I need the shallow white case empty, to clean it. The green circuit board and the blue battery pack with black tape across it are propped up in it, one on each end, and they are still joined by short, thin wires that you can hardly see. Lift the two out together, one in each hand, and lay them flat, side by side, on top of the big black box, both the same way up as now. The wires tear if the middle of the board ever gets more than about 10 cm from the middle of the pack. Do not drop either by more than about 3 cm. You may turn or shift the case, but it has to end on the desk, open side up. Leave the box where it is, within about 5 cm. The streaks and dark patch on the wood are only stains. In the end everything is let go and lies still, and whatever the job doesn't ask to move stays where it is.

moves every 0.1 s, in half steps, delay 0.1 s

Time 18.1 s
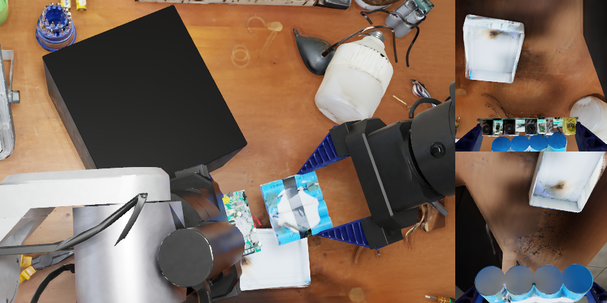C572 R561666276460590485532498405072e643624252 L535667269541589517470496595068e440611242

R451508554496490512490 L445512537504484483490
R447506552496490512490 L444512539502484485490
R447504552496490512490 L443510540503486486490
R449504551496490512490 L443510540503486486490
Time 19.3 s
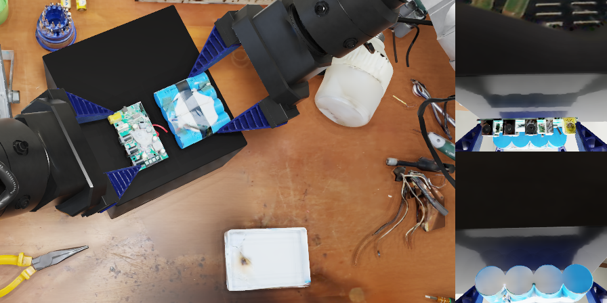C572 R530671306449581472549500413072e606615274 L506672293559574532452500588068e426594220

R485516514 L481520514
R493516507 L488518507
R496514505 L492516505
R498506504501500502526 L495510503500500500530
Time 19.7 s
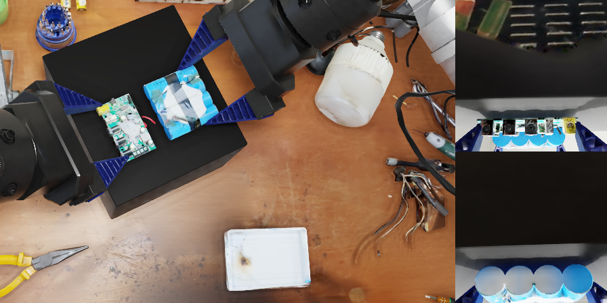C572 R528673308449581472548500412072e601613275 L503674295559574533451500587068e427596220

R498500501501500502526 L496506500498500501530
R500498500500500500520 L496502498498500501522
Re505492504
R508486505 L491486496
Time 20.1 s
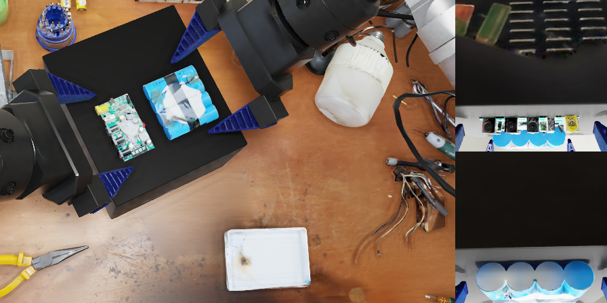C572 R528673308448580471549500413096e601612275 L503675295559574532451501587095e427596220

R515474509 L484470493
R523436514 L470438486
R529406517 L463414478
R519436516 L474444488
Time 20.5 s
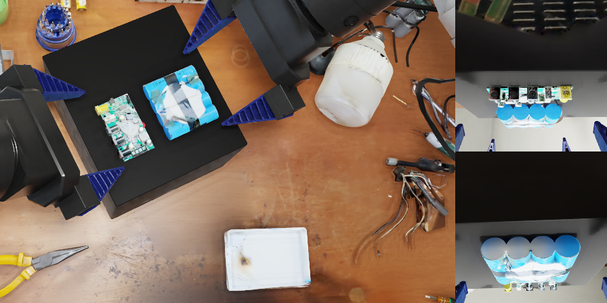C572 R532664309449581471548499412096e603609277 L499665293559574532451501587095e425589218

R505482504 L492488495
R501504497 L500502496
hold
Le499508494
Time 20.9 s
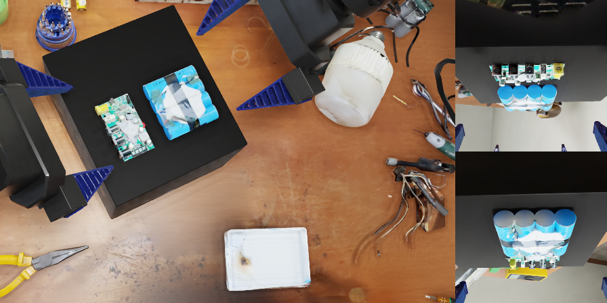C572 R533659311448581472548501412096e606606278 L497661292559574532451500587095e425582216

Le499508494
hold
hold
hold
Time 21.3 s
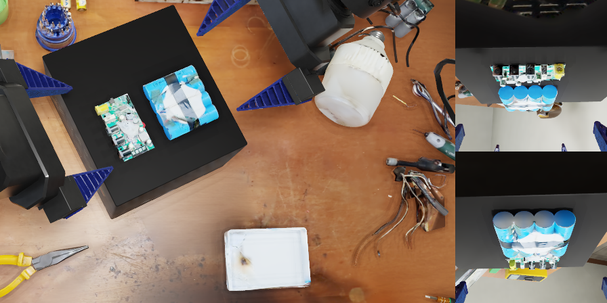C572 R533659311448581472548500412096e606606278 L497661292559574532451500587095e425583215

hold
hold
hold
hold
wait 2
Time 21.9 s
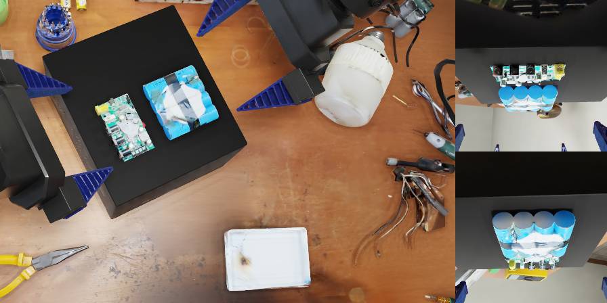C572 R533659311448581472548500412096e606606278 L497661292558574532451500587095e425583215

hold
hold
hold
hold
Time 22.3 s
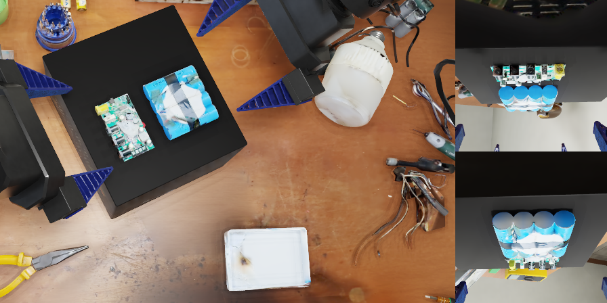C572 R533659311448581472548500412096e606606278 L497661292559574532451500587095e425583215

hold
hold
hold
hold
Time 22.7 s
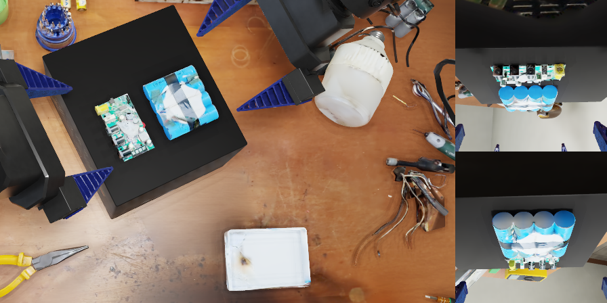C572 R533659311448581472548500412096e606606278 L497661292559574532451500587095e425583215

hold
hold
hold
hold
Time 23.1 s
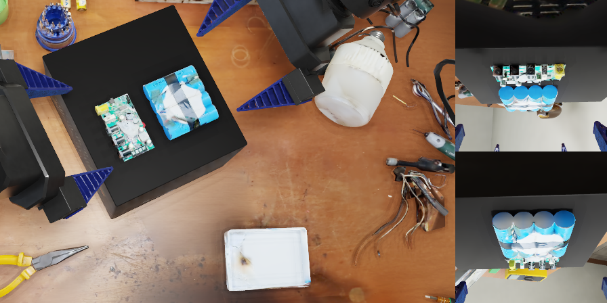C572 R533659311448581472548500412096e606606278 L497661292559574532451500587095e425583215

done
